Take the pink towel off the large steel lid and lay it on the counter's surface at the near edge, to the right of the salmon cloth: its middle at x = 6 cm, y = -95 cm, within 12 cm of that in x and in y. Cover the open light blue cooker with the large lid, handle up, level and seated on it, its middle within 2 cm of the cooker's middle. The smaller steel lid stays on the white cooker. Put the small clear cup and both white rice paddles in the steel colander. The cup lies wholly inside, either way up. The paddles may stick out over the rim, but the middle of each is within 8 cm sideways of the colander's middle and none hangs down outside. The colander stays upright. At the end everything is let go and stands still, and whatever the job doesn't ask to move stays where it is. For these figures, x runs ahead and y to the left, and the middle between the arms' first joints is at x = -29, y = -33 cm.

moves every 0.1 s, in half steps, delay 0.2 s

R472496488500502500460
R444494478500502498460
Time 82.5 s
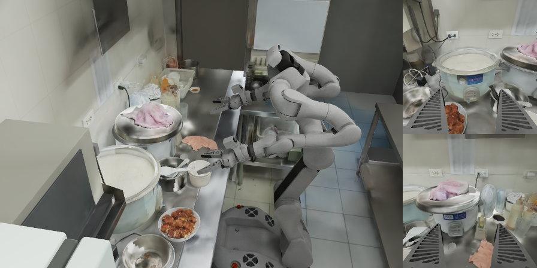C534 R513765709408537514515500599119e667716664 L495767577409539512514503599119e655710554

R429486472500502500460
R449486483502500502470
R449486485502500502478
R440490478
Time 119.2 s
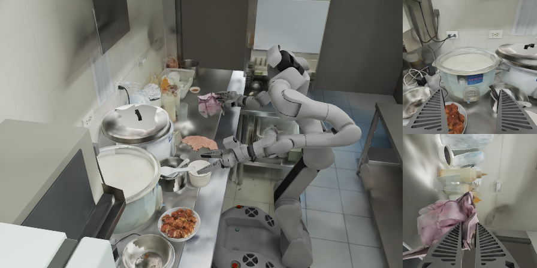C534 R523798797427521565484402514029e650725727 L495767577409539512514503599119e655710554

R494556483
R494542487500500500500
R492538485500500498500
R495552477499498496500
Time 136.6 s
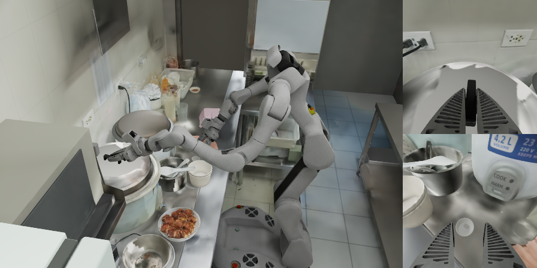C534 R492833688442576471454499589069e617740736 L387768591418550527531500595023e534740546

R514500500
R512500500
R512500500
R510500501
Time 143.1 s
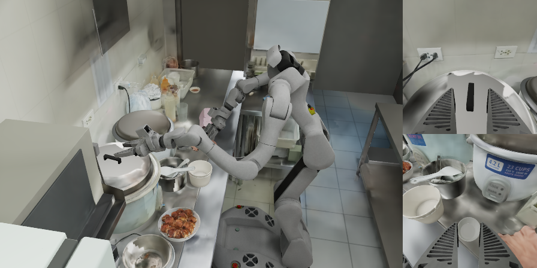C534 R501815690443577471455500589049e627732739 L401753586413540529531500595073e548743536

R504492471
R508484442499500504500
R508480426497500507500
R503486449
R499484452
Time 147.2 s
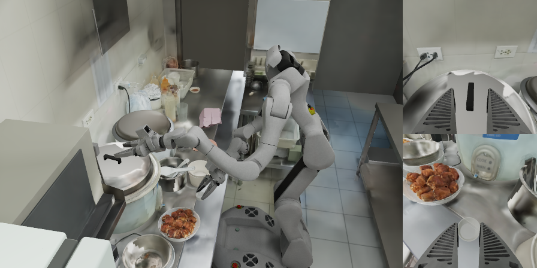C534 R496837594441576473458500591049e602762677 L401753586413541529531500595073e550739530

R497522496 L575520485498504498500e568504470
R495512497 L551522493e545496475
R497502496500500502526 L551518491
R497498496500500502526 L563512487
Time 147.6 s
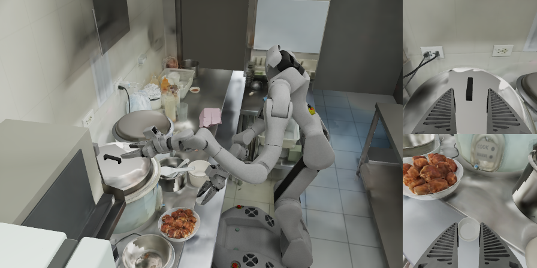C534 R496844593442577474460500592049e602761674 L411754584414541530533500595073e559740526

R499496496500498502516 L577520487500504498500
R500496498 L552518497
R513476504 L552518497
R524458511501496504500 L563512491
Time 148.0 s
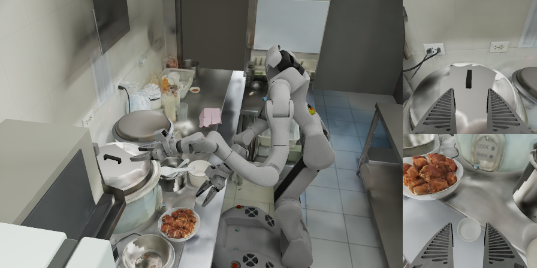C534 R496844593442577474460500591074e602761674 L421755581414540530533501594073e569741523

R534450515498496502500 L575518489502504498500
R526472510 L552518497
R528472510498498500500 L552520497
R531460516498496502500 L564514493500504500500
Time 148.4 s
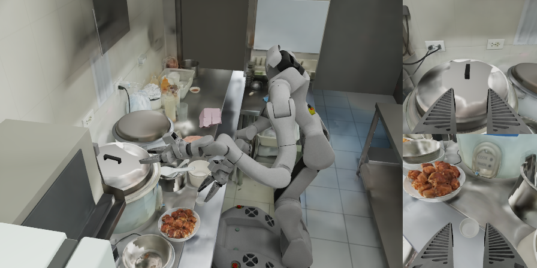C534 R500835594441575472457500590074e606762679 L433758578414541532535500594073e583740521

R537452519 L577520489
R524472513500498500500e531496506 L551520493
R524472513500498502500e533494507 L550524497499504496500
R531460516498496502500 L559522492
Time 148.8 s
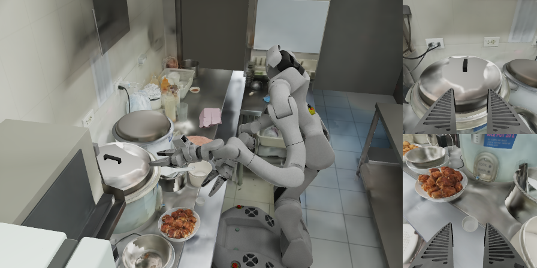C534 R505828596440574470455500589074e611761682 L444759576415540533537501593073e594737520

R534450524498496502500 L573530490497504496500
R523472519 L550524495
R522476527498500502500 L548528497499502494500
R524466543 L556530498497504494500
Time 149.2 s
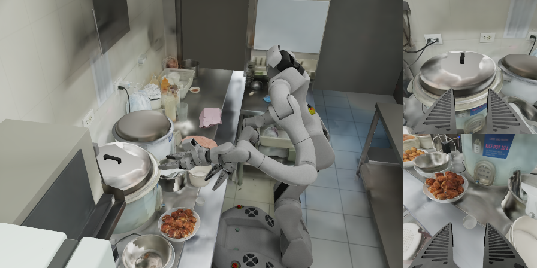C534 R510819599439573468453500588074e617760686 L456764575417543535539501592073e607733520

R528460553499502504500e548484542 L568540498497506492500
R523478531e538488525 L546528498497504494500
R520486540498502502500 L542532500497502494500
R513480561499506504500 L549538503495504493500
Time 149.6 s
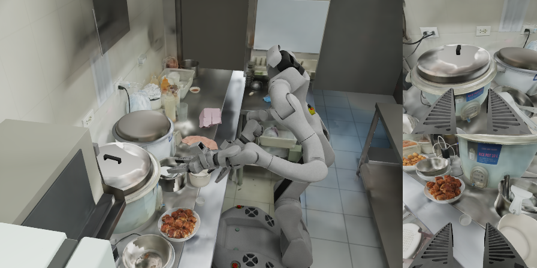C534 R514813607437571468454499589074e623758693 L466770575419546537542500591073e616728520

R516478572499506506500 L559550506495506491500
R515488546 L541534504497504492500
R513490549498504502500 L539536507497504492500
R511482561497506505500 L544546510495506491500
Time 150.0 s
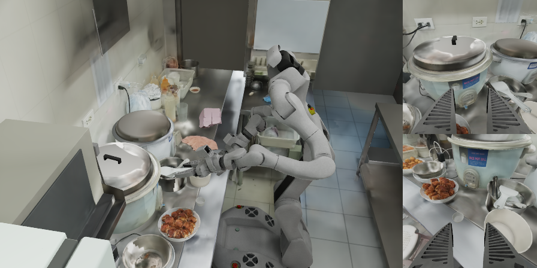C534 R516809618434568469456499590074e630754703 L474777575423551537544501590073e621723520

R518482568497506505500 L552556513494506489500
R518492544e535466535 L535536507497504492500
R520490544498502500500e537464533 L535536507497506492500
R516484558499506504500 L542548508495506491500
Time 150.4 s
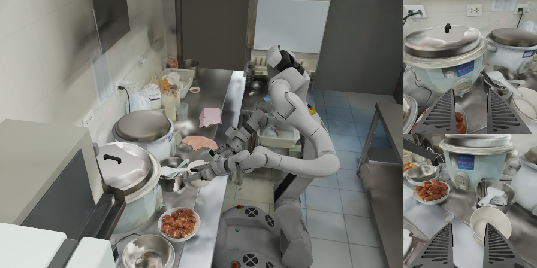C534 R517806629430565470460499592074e636747713 L482785577427557538547501588073e624720519

R519482566497506505500 L550558511492506487500
R518490544 L533538505495504491500
R522490541498502500500 L535538505495504491500
R518484556499506504500 L544550508495506491500
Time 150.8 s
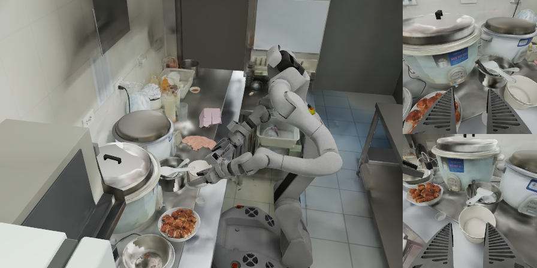C534 R519802641427563472464499593074e642738722 L490793578432562539550501586073e625717518

R523484561497506505500 L552560509492508489500
R522494539 L535538505495504493500
R524494539498502498500 L531538508495504491500
R518486556496504503500 L538550509494506489500
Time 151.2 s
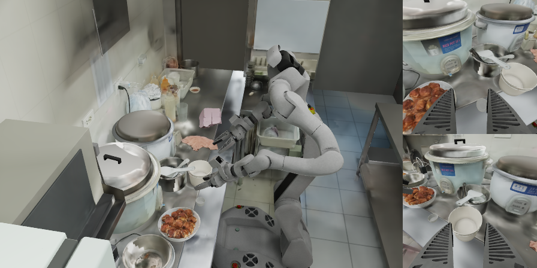C534 R520799651424560475468498595074e645728730 L497802580437567539553501584073e625715517

R525484561496506503500 L546560508492508487500
R531500536e521440517 L531542504495504493500
R525508509e516474500 L521546507493504491500
R510506501 L518560514492506489500
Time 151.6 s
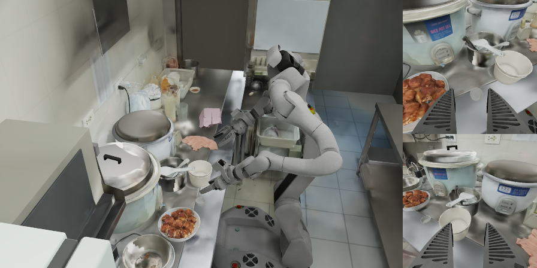C534 R522795663421557477471499596074e647716737 L505812582444573539557500582073e622716515

L514564514492506489500
L505540505493504495500
L490530503493502497500
L485532508495502495500
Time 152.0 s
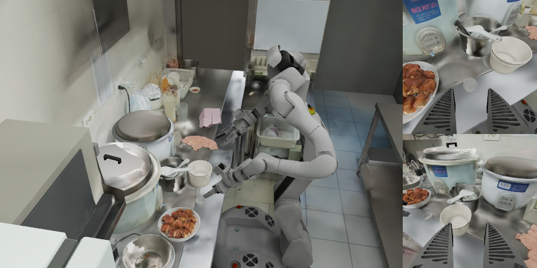C534 R523796663422558477471500596074e648713737 L508822585450578538560500580073e616720515

L481530507495502497500
L483522506498502498500
L486518504498502498500
L490516501
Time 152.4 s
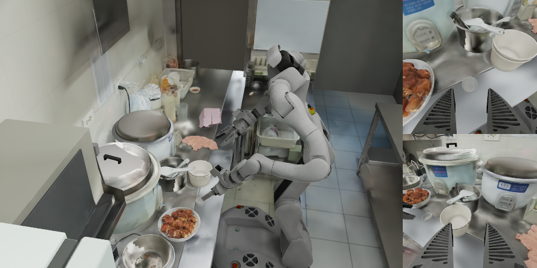C534 R523796663422558477471500596074e648713737 L506828588453580537561500579073e611724515

L492512501498500498500
L494512499
L494510501498500498500
L494510501
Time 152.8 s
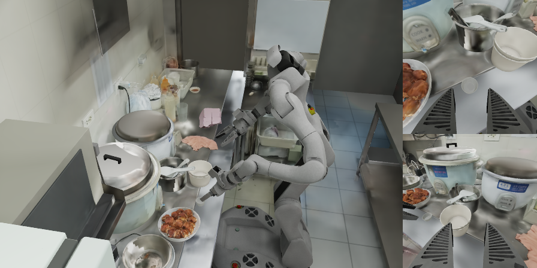C534 R523796663422558477471500596074e648713737 L504830589454581536561500579073e608726515

L494510501498502498500
L496510499
L498506498
hold
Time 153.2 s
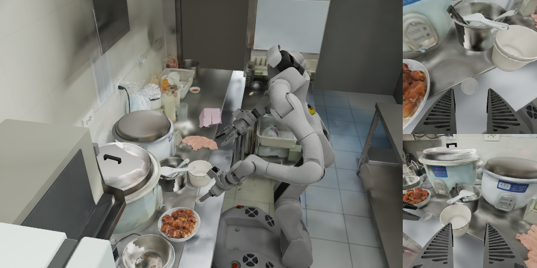C534 R523796663422558477471499596074e648713737 L503832589454581536562500579073e606728515

hold
L502502498
L504502497
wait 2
L487526510
L473550520
L465530513
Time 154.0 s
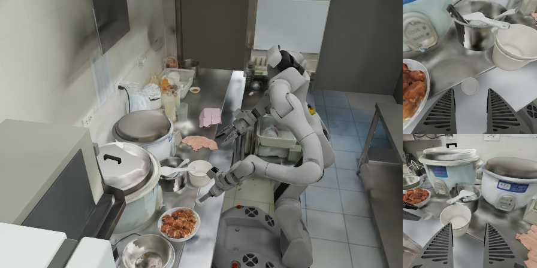C534 R523796663422558477471499596074e648713737 L504834590455582536562499578073e604729516

L465516509
L473522512
L473526512
L473520512
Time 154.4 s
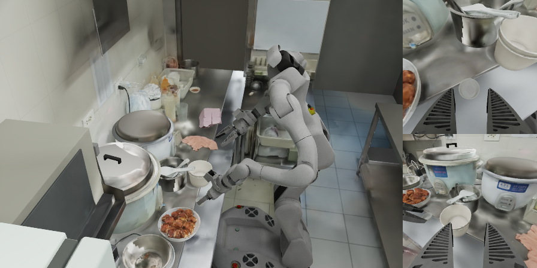C534 R523796663422558477471499596074e648713737 L500842593456582536562499578073e599734518

L481508509500498502495
L486498504500498502495
L494498501500500500492
L498500500500500500492
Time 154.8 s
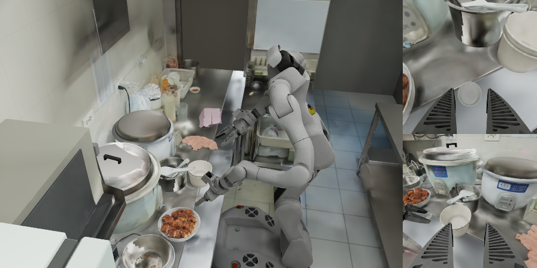C534 R523796663422558477471499596074e648713737 L497845594455582536562500579068e596737520

L498500500500500500492
L500500500500500500492
L500500500500500500492
L500500500500500500492
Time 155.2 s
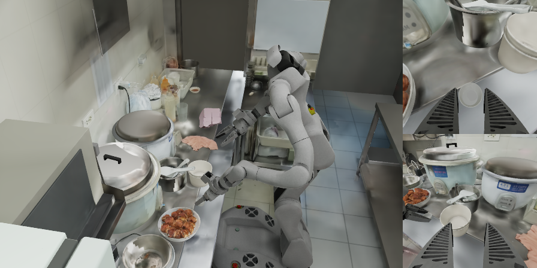C534 R523796663422558477471499596074e648713737 L496845594455582536562500578055e596737520

L498500500500500500492
L500500500500500500492
L500500500500500500495
L500500500500500500495
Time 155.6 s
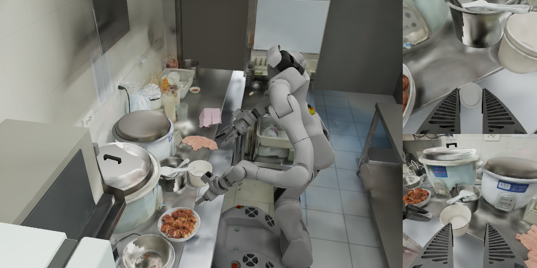C534 R523796663422558477471499596074e648713737 L496845594455582536562500578049e596737520

L500482498500500500506
L499464496
L500438484
L500420474
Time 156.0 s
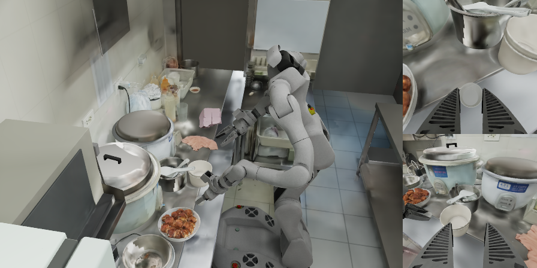C534 R523796663422558477471499596074e648713737 L496841594455582535562500579049e596735519

L504414471
L508416471
L510452484
L510488501
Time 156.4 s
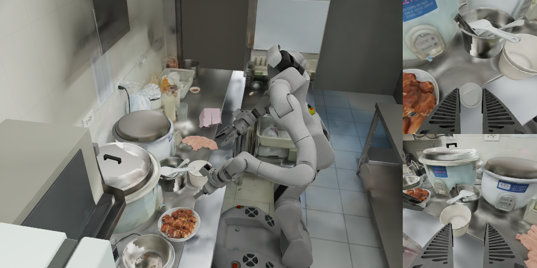C534 R523796663422558477471499596074e648713737 L494824587454582535561501579049e599730515

L507502505
L505500503
hold
hold
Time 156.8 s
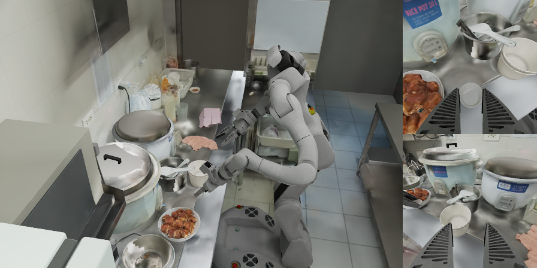C534 R523796663422558477471499596074e648713737 L495822587455582535562500579049e600728514

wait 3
L490494473500494500500
L480486444500488500500
L478488430500484500500
L490496459500490498500
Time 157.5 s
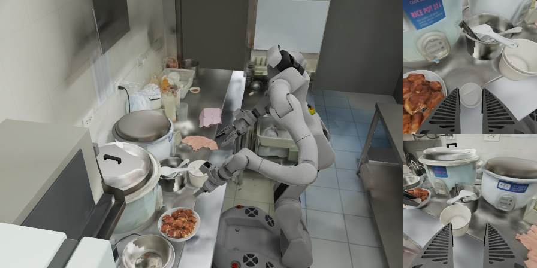C534 R523796663422558477471499596074e648713737 L493820581453582534559500581049e601727514

L488498459500490498500
L478490445500488500500
L470488432500486500500
L484496458502490500500
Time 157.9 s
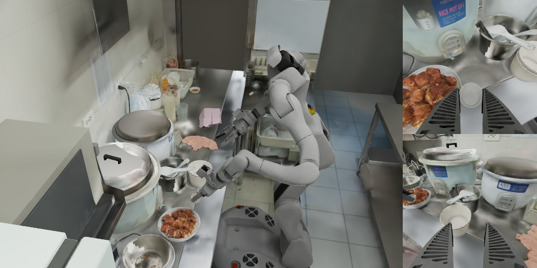C534 R523796663422558477471499596074e648713737 L489818571451582529552501585049e603726514

L478498459502490500500
L466496448500488500500
L458494435500484500500
L472496460500490500500
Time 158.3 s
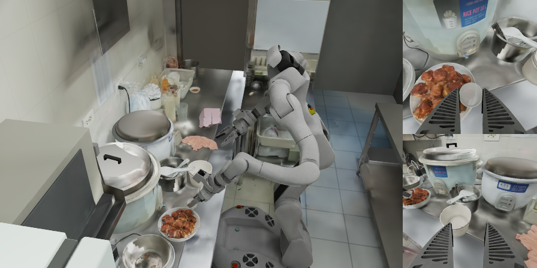C534 R523796663422558477471499596074e648713737 L484817561449582526546500589049e603726514

L470498462500490502500e485496494
L463498451500488500500e479496493
L450494434498486502500
L466496458500490502500
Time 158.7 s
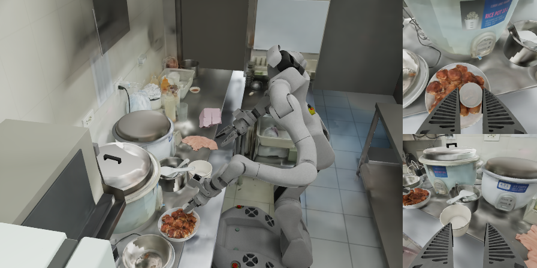C534 R523796663422558477471499596074e648713737 L478817551448582522538500592049e600727513

L466498460500490500500
L458498449500488500500
L449498439500486502500
L466498460500490502500
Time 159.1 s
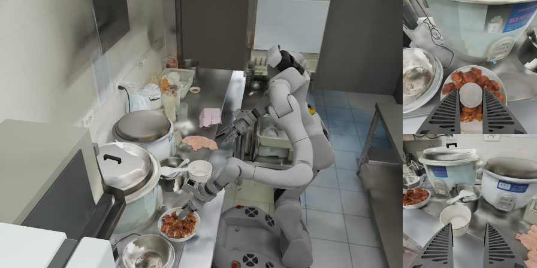C534 R523796663422558477471499596074e648713737 L471817542446582518531500595049e596727513

L464496463500490502500e473492492
L457496450500488500500e464490491
L448496435498486500500
L464496461498490502500
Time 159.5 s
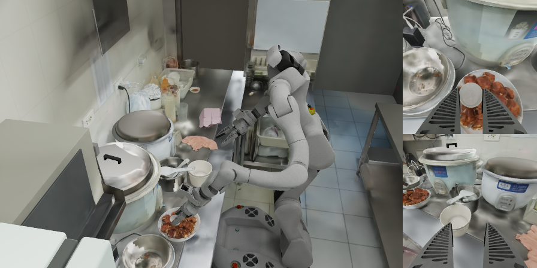C534 R523796663422558477471499596074e648713737 L466817534445582515524499597049e592728512

L466498460500490502500
L458502449500488500500e463492495
L449500439500486500500e455488494
L460494459498492502500
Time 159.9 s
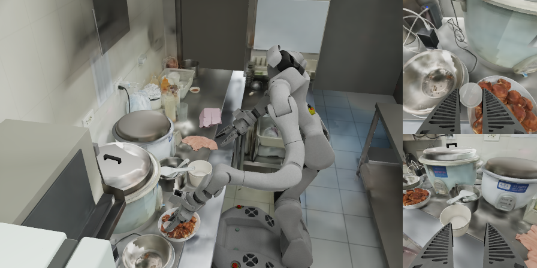C534 R523796663422558477471499596074e648713737 L458818524444583509516499599049e585727512

L462504461498492502500
L457520454500492502500
L449522439498490502500
L462508459498492502500
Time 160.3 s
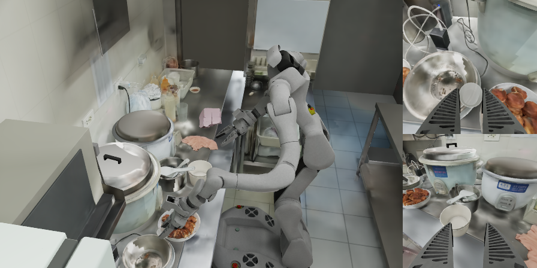C534 R523796663422558477471499596074e648713737 L451820515444583506510499600049e578726512

L468520470
L469544468
L464552459
L469526470
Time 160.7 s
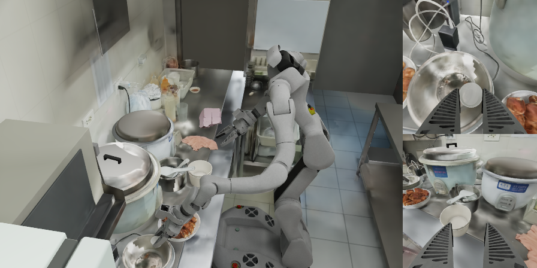C534 R523796663422558477471499596074e648713737 L446827509444583505507499600049e570726513

L472528476
L472548476
L475544479
L476528489
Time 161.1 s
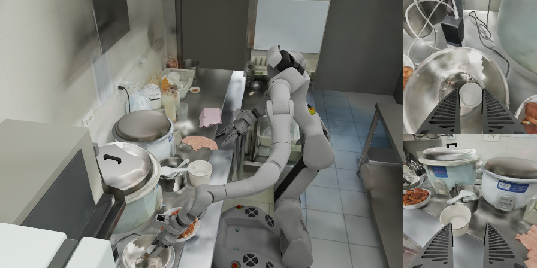C534 R523796663422558477471499596074e648713737 L442837504444583504507500600049e563727515

L483526496
L490516499498498502520
L492502501498498502520
L511460505500500502514
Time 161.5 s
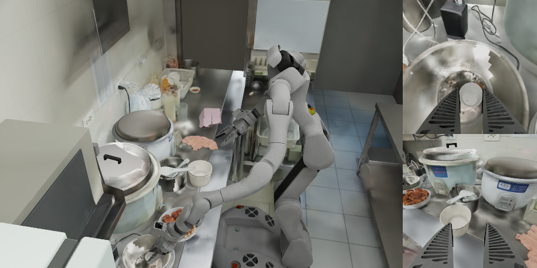C534 R523796663422558477471499596074e648713737 L439842502444583504506500600052e559728516

L531422506
L546412514
L555420529
L552424541
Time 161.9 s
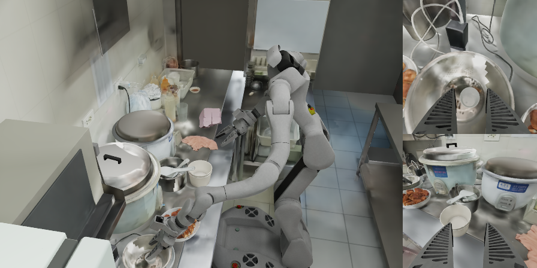C534 R523796663422558477471499596074e648713737 L441827503441581504505499600068e567726513

L549424546
L533462532
L516496514
L506506501
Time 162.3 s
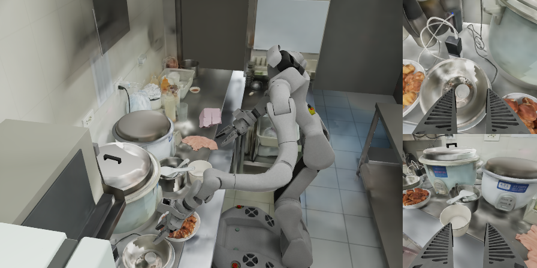C534 R523796663422558477471499596074e648713737 L449812511442582503506500600068e577725511

hold
hold
hold
hold
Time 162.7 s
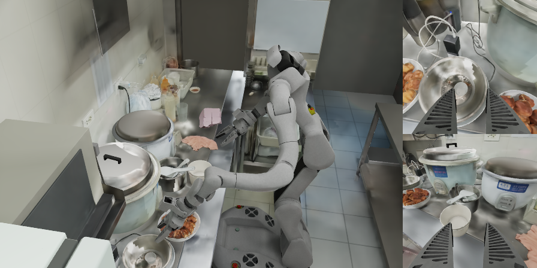C534 R523796663422558477471499596074e648713737 L450813511443582503506500600068e579725511

L514496526500500502495
L529490550502500502495
L540494569504500501492
L529498544502500502494
L529498544504500501500e529502502
L532492552e535502501
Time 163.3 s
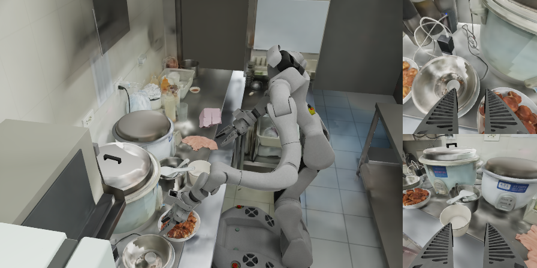C534 R523796663422558477471499596074e648713737 L454811519441581504505499600060e584729513

L537490559502500502500
L526494541
L526496543502500502500
L530492552503500504500e533498503
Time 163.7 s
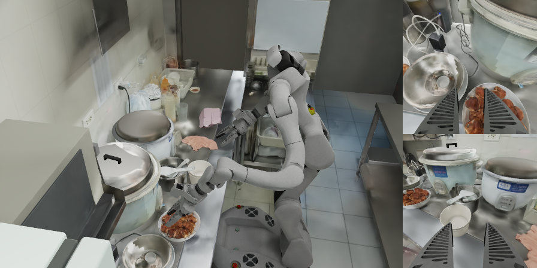C534 R523796663422558477471499596074e648713737 L461809531441580506505496600057e591731515

L538492567e537494503
L523496537
L520494544502500502500
L526492557505498503500e527498504
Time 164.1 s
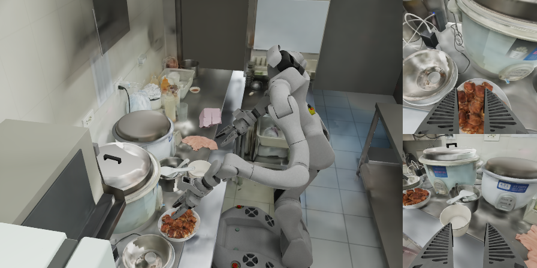C534 R523796663422558477471499596074e648713737 L467808540440579507505495600057e597732516

L534494570507500503500e533494503
L522496539
L520494544
L524492557503498504500
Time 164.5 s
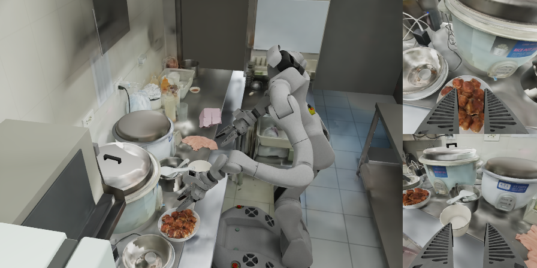C534 R523796663422558477471499596074e648713737 L471807550438578509505493600057e601733517

L530492570505500503500e523498505
L518494542e513486492
L516494540503500504500
L520492556
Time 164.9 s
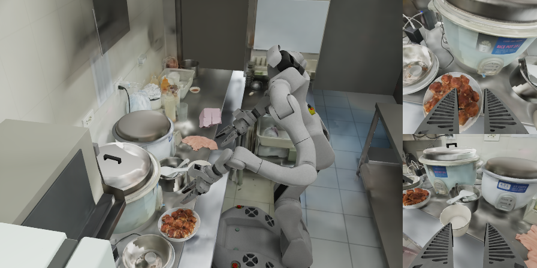C534 R523796663422558477471499596074e648713737 L477805562437577510505491599057e605734520

L526492567503498504500
L514492542
L514492540503498504500
L517492552503498504500
